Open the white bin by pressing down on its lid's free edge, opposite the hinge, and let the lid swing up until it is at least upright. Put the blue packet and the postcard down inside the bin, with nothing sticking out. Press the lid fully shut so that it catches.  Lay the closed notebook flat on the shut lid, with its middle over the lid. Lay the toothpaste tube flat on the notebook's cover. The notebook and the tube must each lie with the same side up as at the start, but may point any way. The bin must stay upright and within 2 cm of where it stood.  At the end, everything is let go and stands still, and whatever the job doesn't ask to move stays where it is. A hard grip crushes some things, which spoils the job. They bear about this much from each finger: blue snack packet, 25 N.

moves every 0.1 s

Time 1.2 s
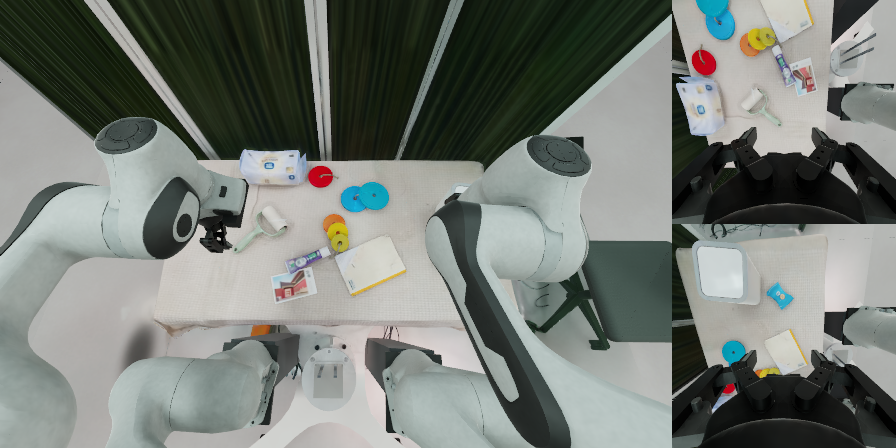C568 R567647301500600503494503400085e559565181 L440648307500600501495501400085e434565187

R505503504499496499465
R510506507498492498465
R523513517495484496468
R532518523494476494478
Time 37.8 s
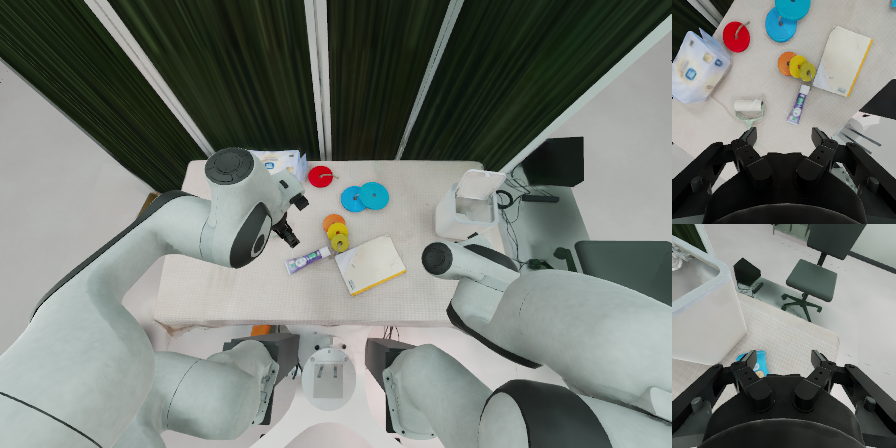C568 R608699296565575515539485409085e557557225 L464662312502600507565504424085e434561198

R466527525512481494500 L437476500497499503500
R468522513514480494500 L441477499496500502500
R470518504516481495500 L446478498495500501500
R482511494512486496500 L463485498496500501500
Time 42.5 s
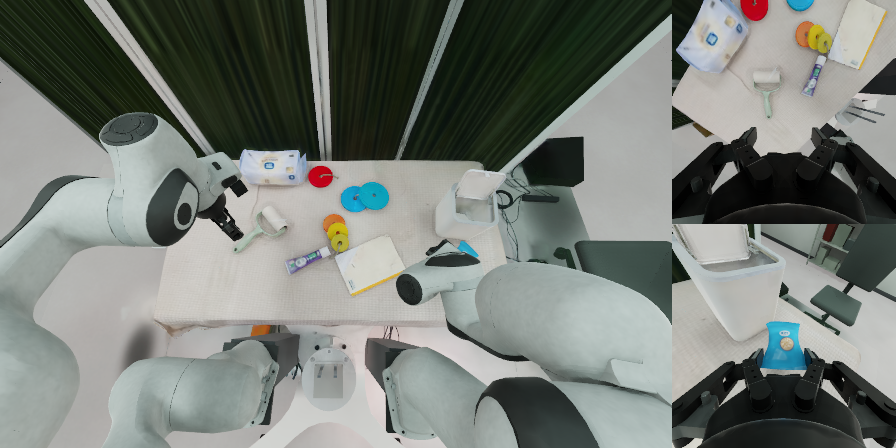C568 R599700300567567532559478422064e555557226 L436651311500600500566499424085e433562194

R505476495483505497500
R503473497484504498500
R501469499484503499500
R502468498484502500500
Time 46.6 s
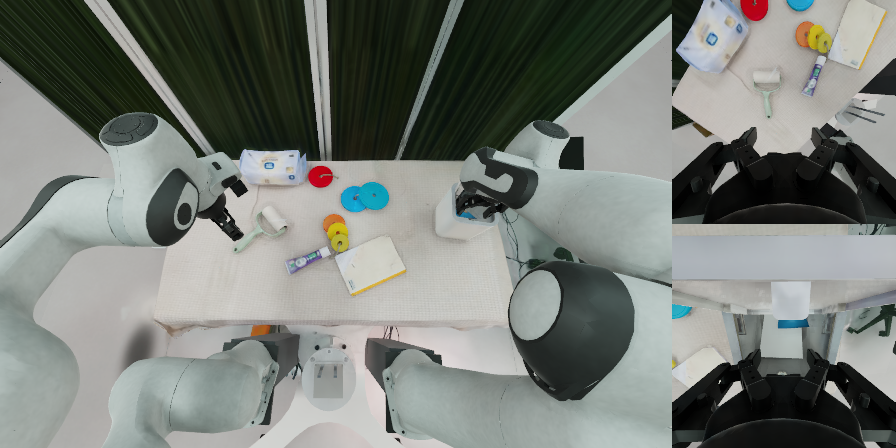C568 R610688334499599488599500486072e571563247 L436651311500600500566499424085e433562194

R501485502
R501472503500500500478
R501466504500500500478
R506456508500499498481
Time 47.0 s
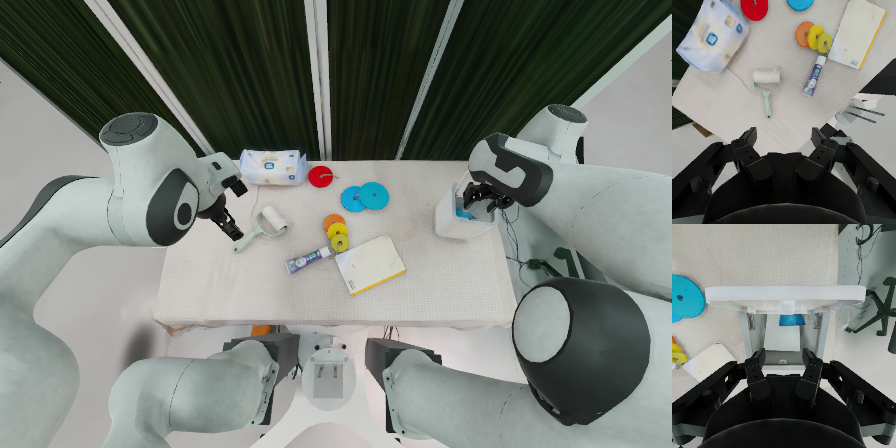C568 R610676335499599488599500486055e570561243 L436651311500600500566499424085e433562194

R511450513500498496491
R512448527501499488500
R510452539502499481500
R506469551503500477500
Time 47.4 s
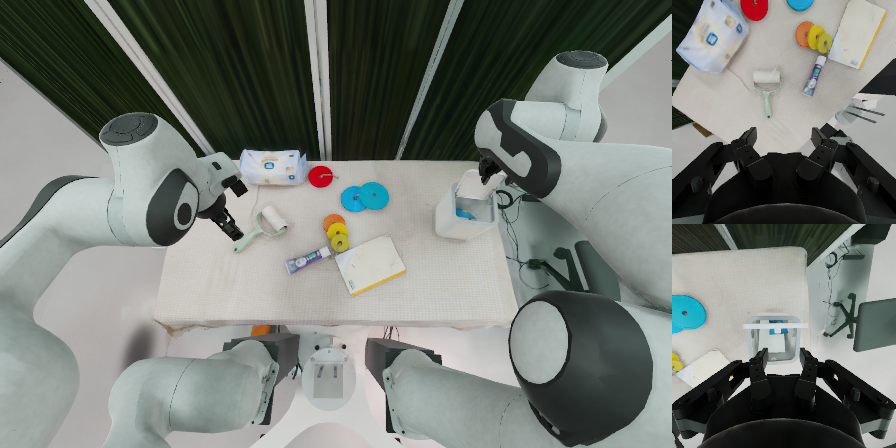C568 R614655348518598492597481487050e568561243 L436651311500600500566499424085e433562194

R508482554503501477500
R513502541502500484500
R511513526501499491500
R507522507
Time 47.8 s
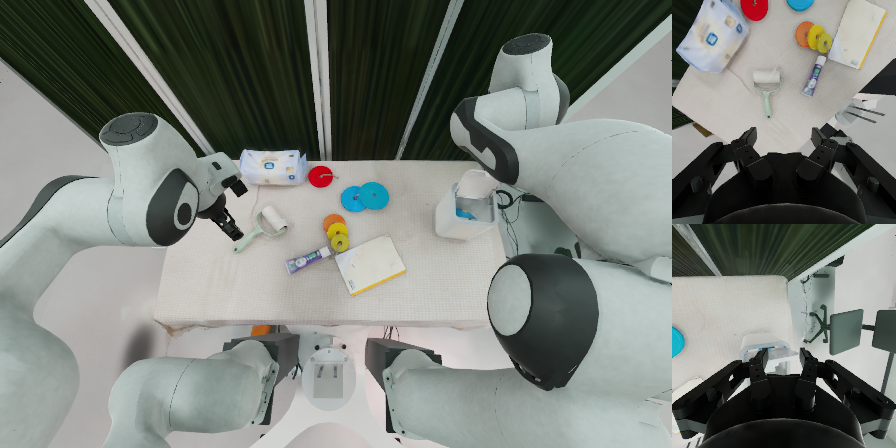C568 R617656362537593494592463487050e568565252 L436651311500600500566499424085e433562194

R504524500
R498516485
R497505474
R496496464
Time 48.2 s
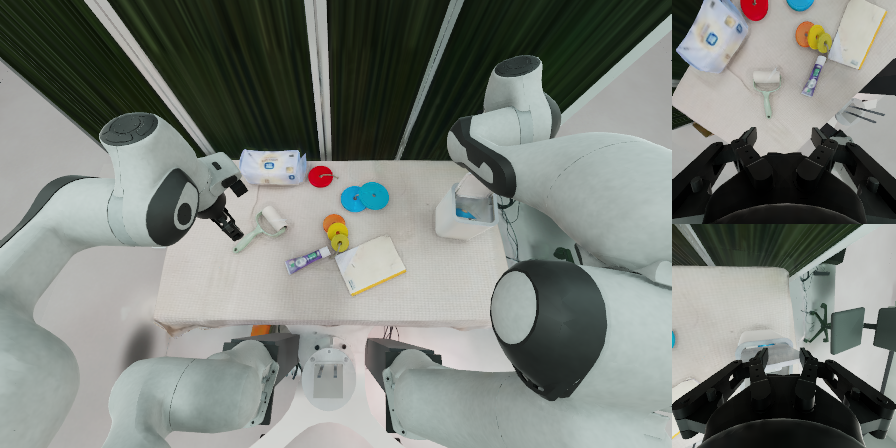C568 R616661355537593494592463487050e568563249 L436651311500600500566499424085e433562194

R495499460
R496509462
R496515464
R497521468
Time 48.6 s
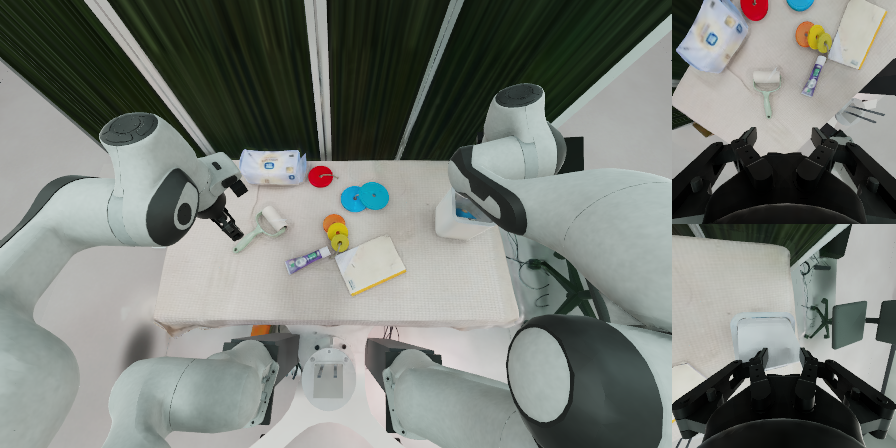C568 R614665340537593494592463487050e566559237 L436651311500600500566499424085e433562194

R497525471
R498527479
R499526485
R500520492
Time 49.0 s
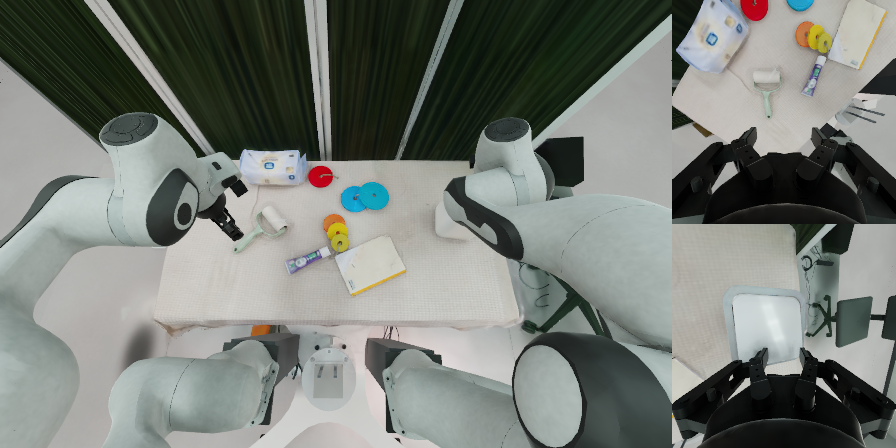C568 R612675331537593495592463487050e566558234 L436651311500600500566499424085e433562194

R501517496
R502512499
R502510499
R502506500
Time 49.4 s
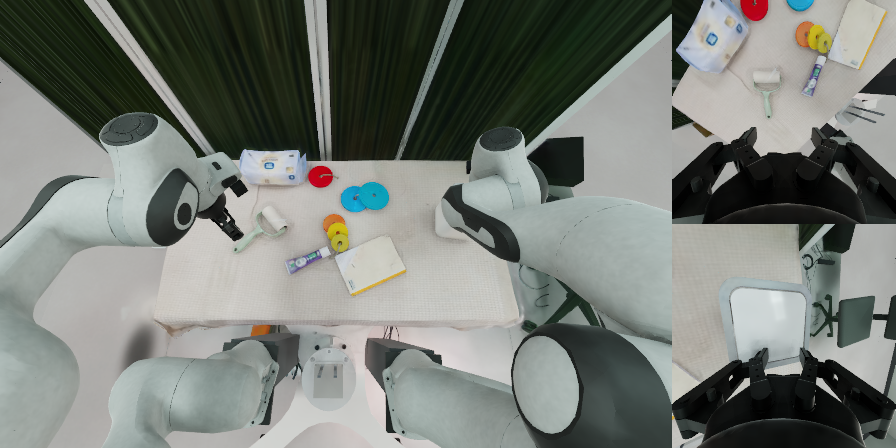C568 R612678331537593495592463487050e566559235 L436651311500600500566499424085e433562194

R502504500
R502503500
R502503500
R502502500
R502502500
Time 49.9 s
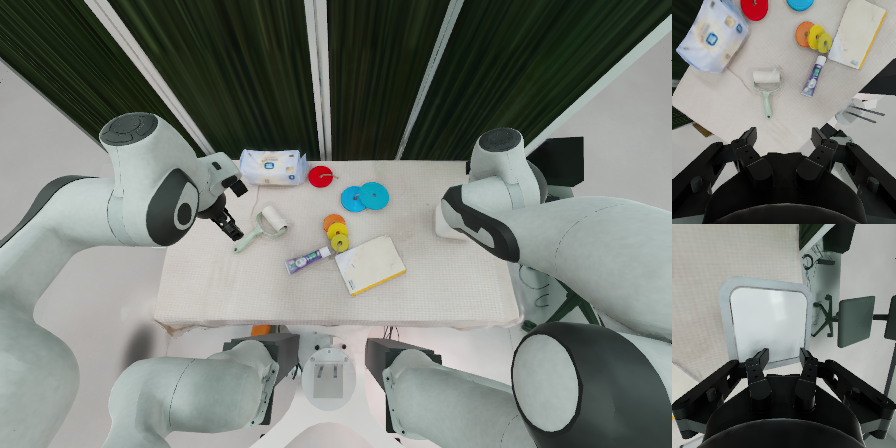C568 R612679331537593495592462487050e566559235 L436651311500600500566499424085e433562194

R502502500
hold
hold
hold
hold
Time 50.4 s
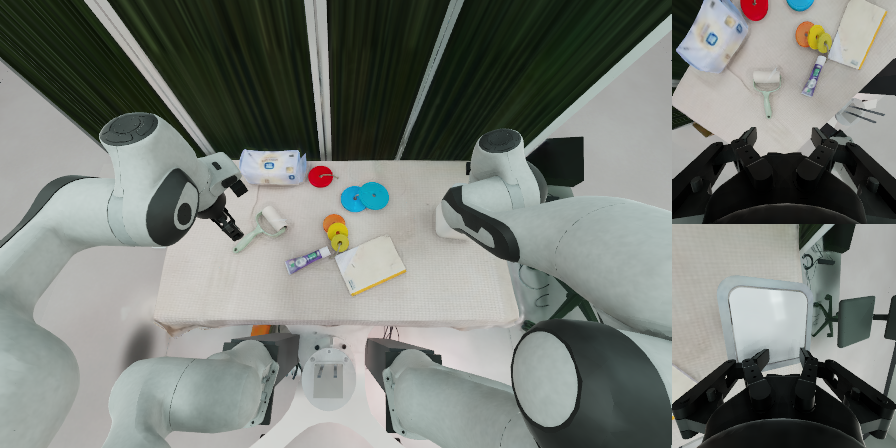C568 R613679330537593495592462487050e567559235 L436651311500600500566499424085e433562194

R500492500500500500530
R500485500500500500530
R487483499500499502527
R473487497500497504518
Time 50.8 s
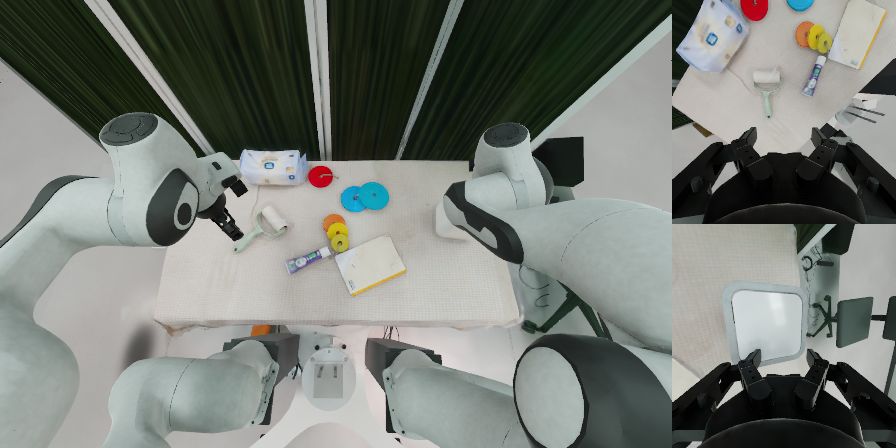C568 R610675331536593496592463488076e566558232 L436651311500600500566499424085e433562194

R450498496500493506508
R438505495500490507500
R430515497500487507500
R432520499499486507500
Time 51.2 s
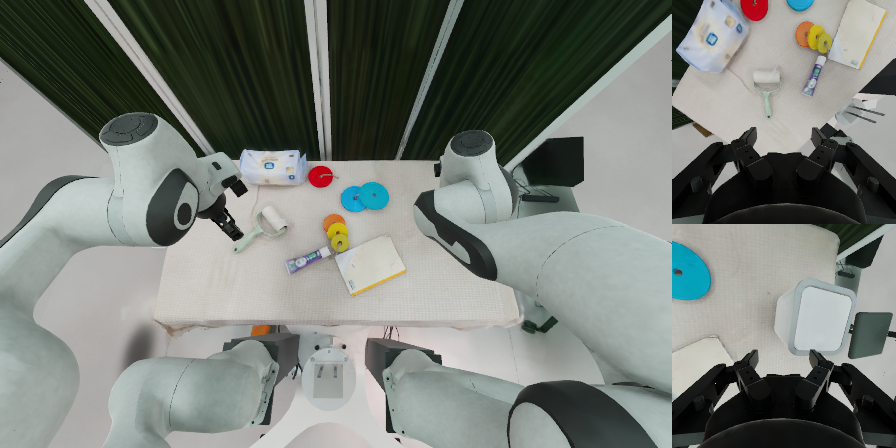C568 R585678329529596500596471503080e562557228 L436651311500600500566499424085e433562194

R436526500498486507500
R438529501498486507500
R439534501498487507500
R440537500498487508500
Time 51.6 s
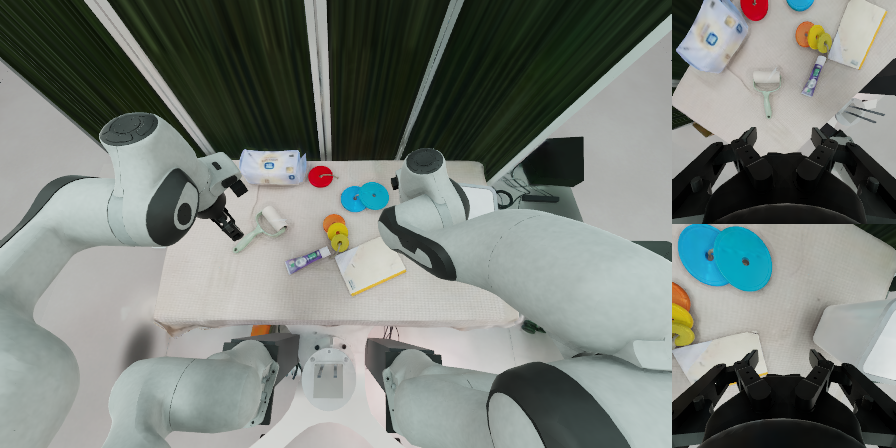C568 R560691329519598502595481524080e559559235 L436651311500600500566499424085e433562194

R442538499497488509500
R443539499497489510500
R447539496498492510500
R450538496499494510500
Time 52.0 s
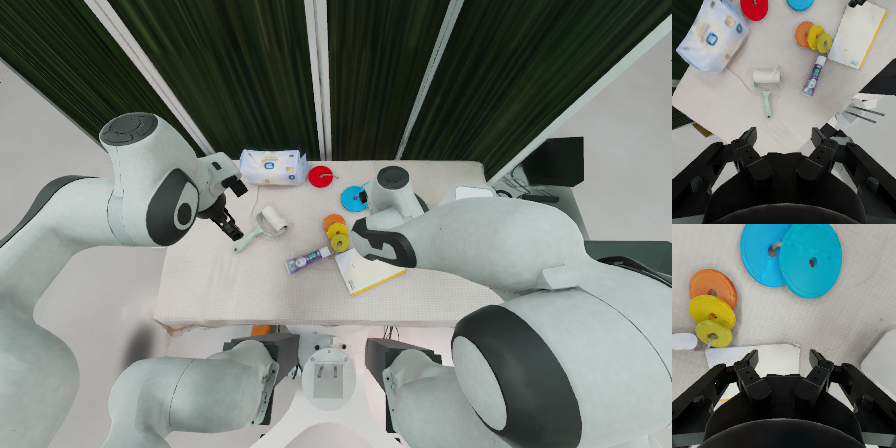C568 R537708327506600501593494537080e556563248 L436651311500600500566499424085e433562194

R468529496499496507500
R482520498499498505500
R495507501
R498501500
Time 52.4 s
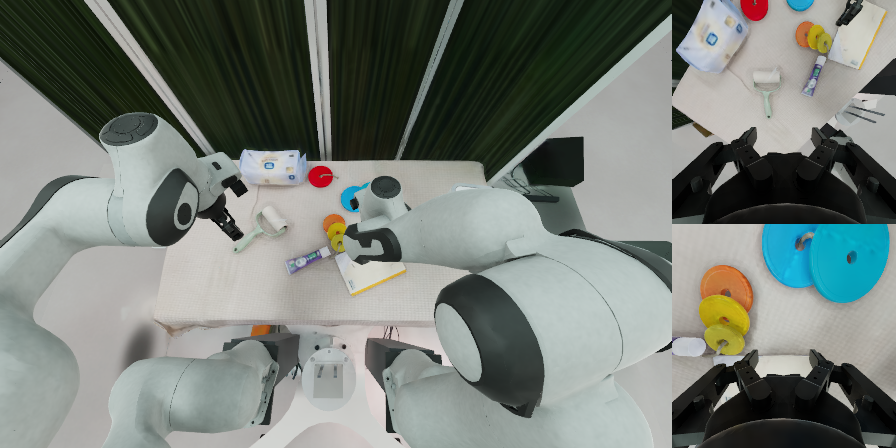C568 R531715327500600500592500540080e554566255 L436651311500600500566499424085e433562194

R498498500
R498498500
R499498500
R499499499
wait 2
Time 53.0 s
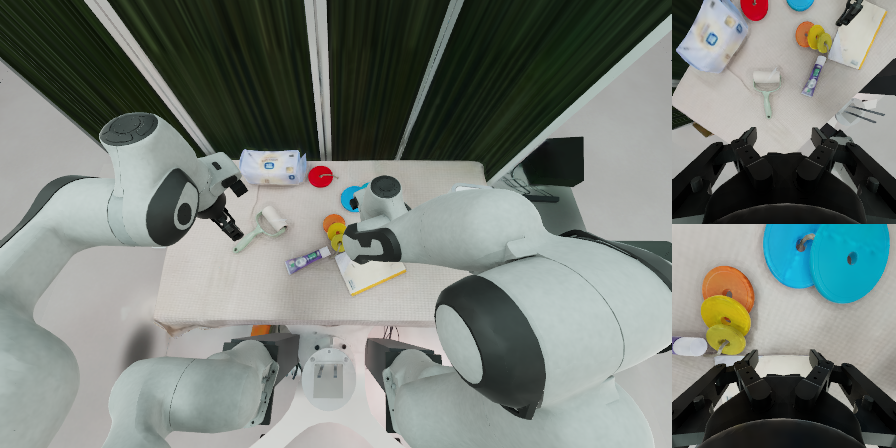C568 R531715326500600500592500540080e554566256 L436651311500600500566499424085e433562194

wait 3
R499504501
R499509502
R499516503500499500500
R500519504
R501515503
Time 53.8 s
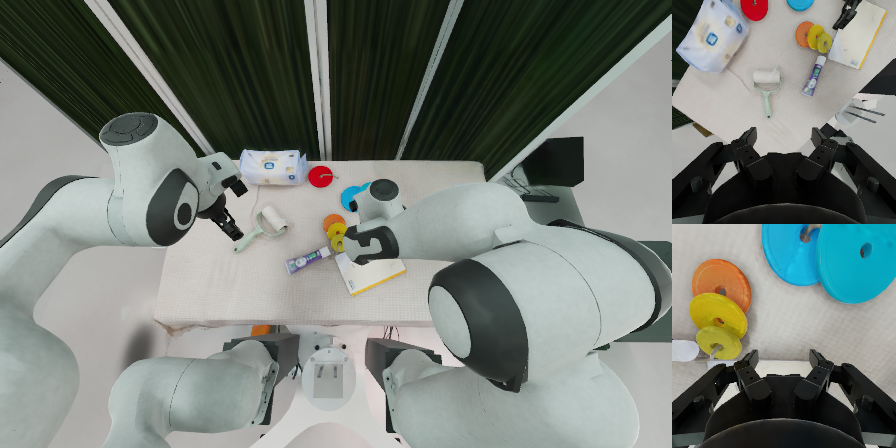C568 R531721327499600499591501541080e554569260 L436651311500600500566499424085e433562194

R500510503
R499504502
R500502501
R502501497
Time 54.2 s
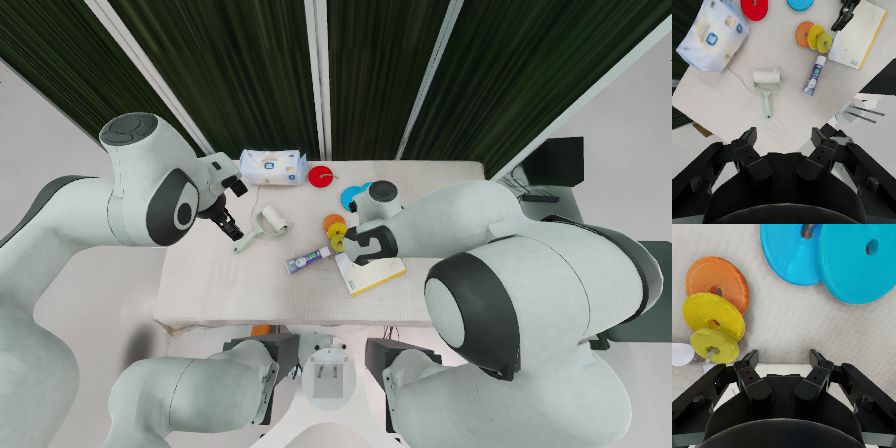C568 R531722327499600499591501541080e554570261 L436651311500600500566499424085e433562194

R504501493
R503500484501498499500
R502500479501496499500
R502500475501496500500
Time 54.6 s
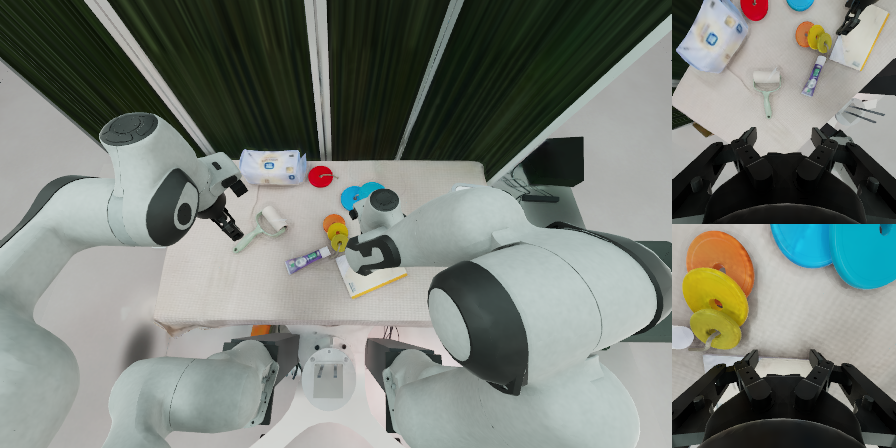C568 R531722320500600500590500544080e554568258 L436651311500600500566499424085e433562194

R502501476500496500500
R504500476500496500500
R504500476500496500500
R505501475501496500500
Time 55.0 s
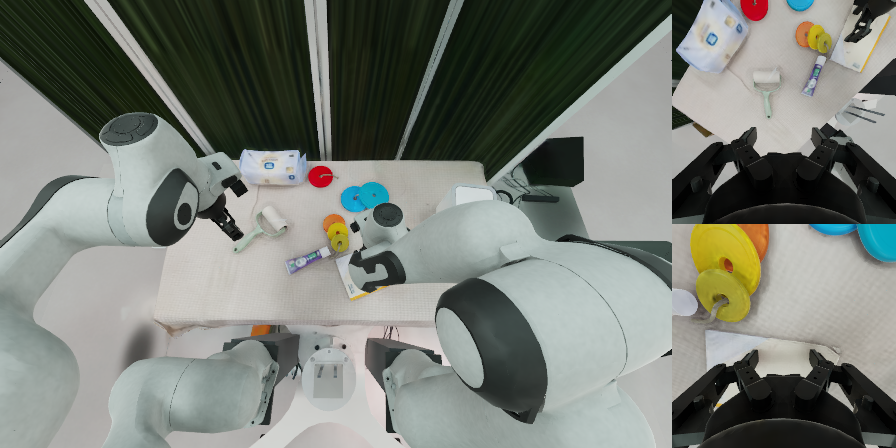C568 R533722310500600500587500549080e554565254 L436651311500600500566499424085e433562194

R506501477501496500500
R507500477500496500500
R509500477500496500500
R509500477500496500500
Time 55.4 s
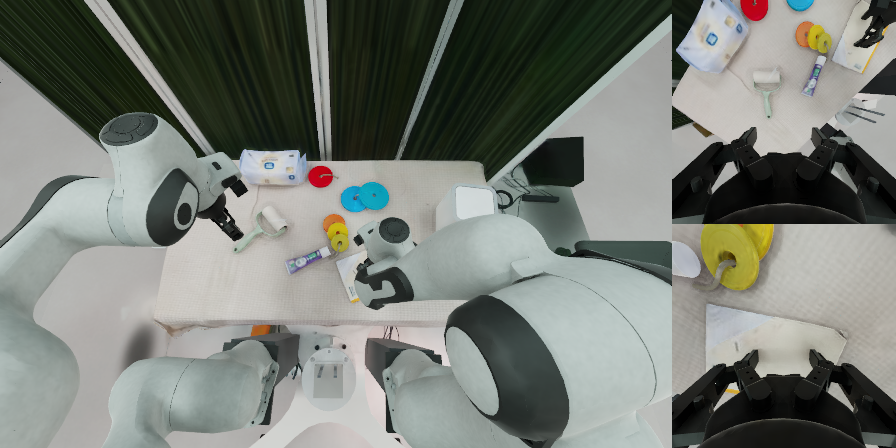C568 R536722301500600500584500554080e555563249 L436651311500600500566499424085e433562194

R509500478501495500500
R509500481500496500500
R509500485500497500500
R504500493
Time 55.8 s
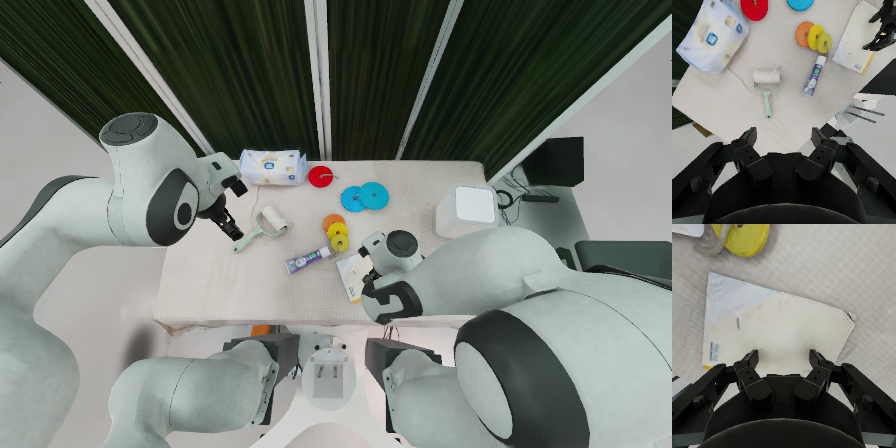C568 R540722294500600499581500559080e556562246 L436651311500600500566499424085e433562194

hold
hold
hold
hold
hold
